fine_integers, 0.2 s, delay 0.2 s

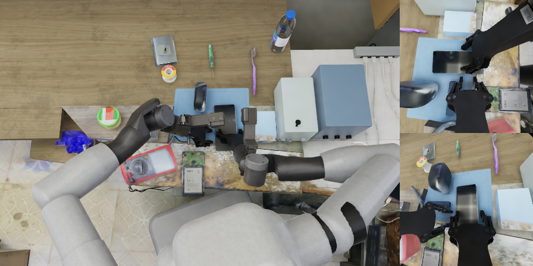R 348 -182 23, 65 -6 -76, -31 -93 -19, 65. L 359 -112 19, -18 -54 -82, -95 31 0, 33. Camera 94 22 1142, 25 -9 -96, -35 -93 0
34782,-18205,2277,-28241,5536,-10652,6487,35935,-11209,1883,15342,-21097,4753,3272

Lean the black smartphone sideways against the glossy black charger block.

35161,-16448,2191,-27854,5665,-10508,5187,35930,-11406,1981,15334,-21122,4784,3220
